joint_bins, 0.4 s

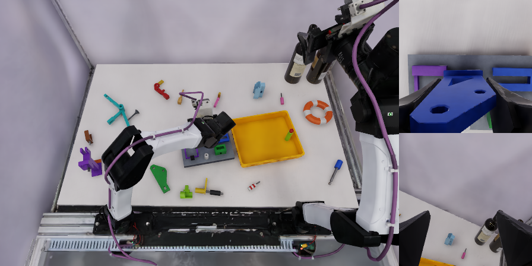R joints 2 71 109 -33 -16 -13, 327 -245 566, 94 34 8, 30 -92 26, 84. L joints -53 111 77 -34 -40 -55, 321 27 80, 69 16 -71, 20 -98 -3, 52. Camera -170 12 970, 49 3 -87, 1 -100 -3

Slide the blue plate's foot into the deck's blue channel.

128 128 128 128 128 128 255 128 128 128 128 129 128 33
